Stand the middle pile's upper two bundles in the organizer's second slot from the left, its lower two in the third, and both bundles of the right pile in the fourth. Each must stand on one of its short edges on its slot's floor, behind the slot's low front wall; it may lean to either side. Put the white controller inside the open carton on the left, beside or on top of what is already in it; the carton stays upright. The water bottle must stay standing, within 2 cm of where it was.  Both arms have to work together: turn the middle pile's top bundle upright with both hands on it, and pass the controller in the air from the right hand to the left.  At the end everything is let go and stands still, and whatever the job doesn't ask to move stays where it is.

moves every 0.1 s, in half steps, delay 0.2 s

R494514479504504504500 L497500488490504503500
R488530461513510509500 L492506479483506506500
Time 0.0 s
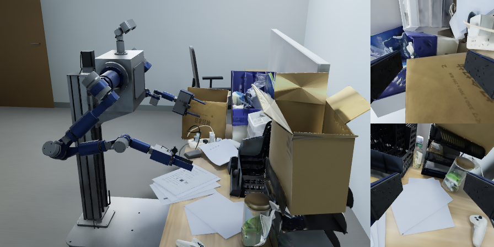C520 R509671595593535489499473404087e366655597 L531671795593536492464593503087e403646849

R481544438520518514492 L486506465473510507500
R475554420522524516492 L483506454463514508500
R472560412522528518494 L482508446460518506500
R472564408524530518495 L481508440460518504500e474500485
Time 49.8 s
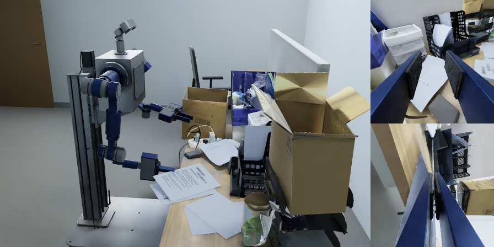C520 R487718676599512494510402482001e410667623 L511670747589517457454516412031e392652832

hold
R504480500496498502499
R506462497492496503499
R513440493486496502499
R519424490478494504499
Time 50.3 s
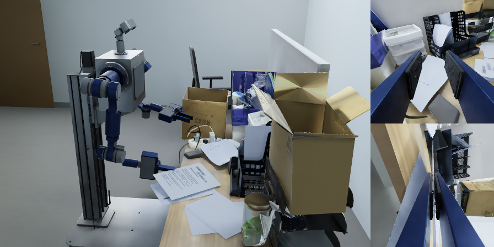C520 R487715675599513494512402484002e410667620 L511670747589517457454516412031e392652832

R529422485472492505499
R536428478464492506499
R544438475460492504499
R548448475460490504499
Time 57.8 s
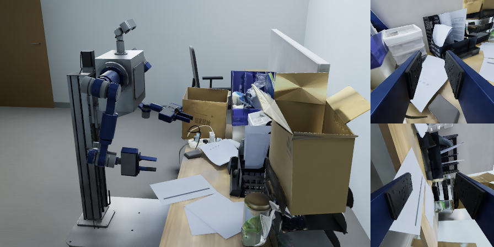C520 R463705667600509497509402481058e401667607 L511670747589517457454516412031e392652832

hold
hold
R504536504500502498500
R509570507
R515580506
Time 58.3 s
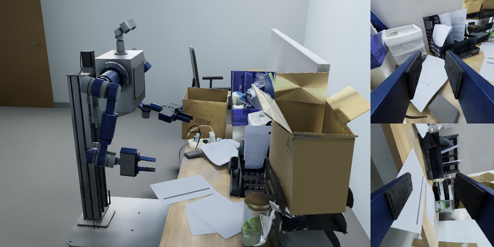C520 R462707667600509497508402480058e401667609 L511670747589517457454516412031e392652832

R516584502
R554558498
R590530496
R596514494
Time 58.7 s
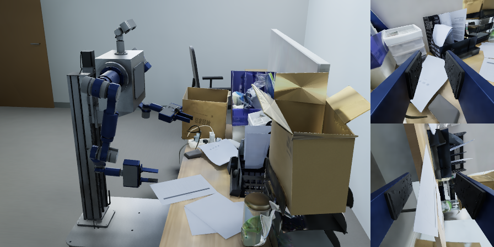C520 R466723667600509497508402481058e403667621 L511670747589517457454516412031e392652832

R586504495
R548498497498500500487
R512494501498500500487
R500486502500500500477
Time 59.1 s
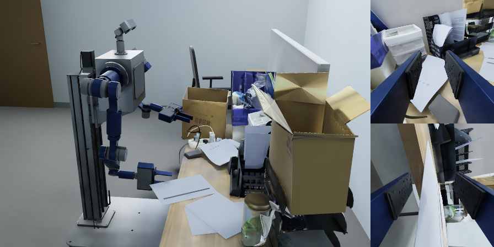C520 R484726667600508497508402480054e412667622 L511670747589517457454516412031e392652832

R500478500500500500480
R500478498500500500476
R500478498500500500480
R502482496500500500483
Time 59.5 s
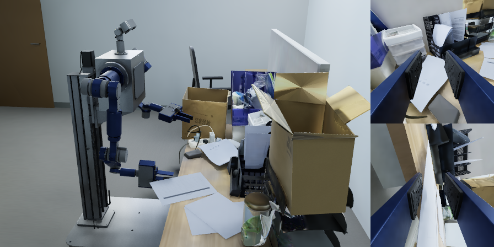C520 R485723667600509497508402481023e412667619 L511670747589517457454516412031e392652832

R502486496500500500488
R500494498
hold
hold
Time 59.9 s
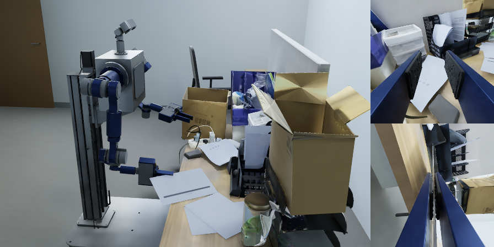C520 R485719667600509497508402481002e413667615 L511670747589517457454516412031e392652832

hold
R502482498498498500499
R506462497496498500499
R513440495490494503499
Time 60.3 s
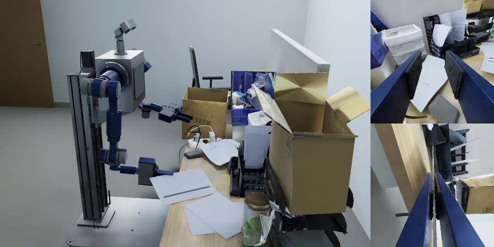C520 R485718667600509497508402481002e413667613 L511670747589517457454516412031e392652832

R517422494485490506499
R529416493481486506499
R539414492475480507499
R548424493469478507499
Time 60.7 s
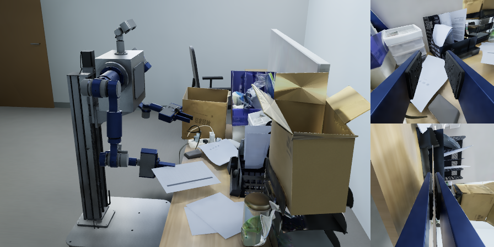C520 R489704666599512502512401492002e417665600 L511670747589517457454516412031e392652832

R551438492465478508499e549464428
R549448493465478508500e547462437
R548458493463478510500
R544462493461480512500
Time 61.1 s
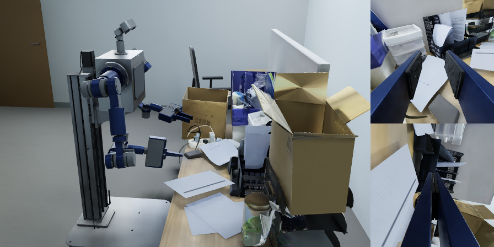C520 R499689665597520514517403520000e429659584 L511670747589517457454516412031e392652832

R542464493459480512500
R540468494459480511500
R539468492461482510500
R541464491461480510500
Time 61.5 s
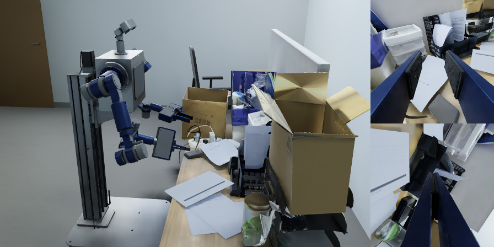C520 R508681664591535521519417552000e442649576 L511670747589517457454516412031e392652832

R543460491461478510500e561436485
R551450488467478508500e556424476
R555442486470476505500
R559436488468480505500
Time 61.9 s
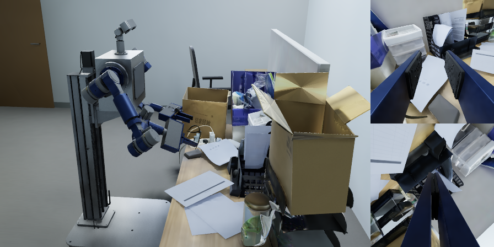C520 R517674662584549523514438577000e457635573 L511670747589517457454516412031e392652832

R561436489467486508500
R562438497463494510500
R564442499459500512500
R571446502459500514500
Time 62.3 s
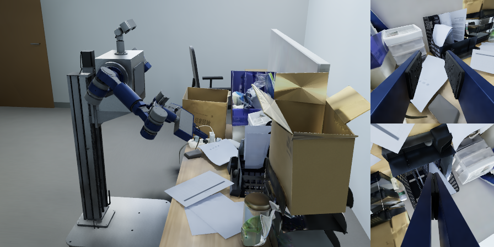C520 R529661658578559519506461592000e470615572 L511670747589517457454516412031e392652832

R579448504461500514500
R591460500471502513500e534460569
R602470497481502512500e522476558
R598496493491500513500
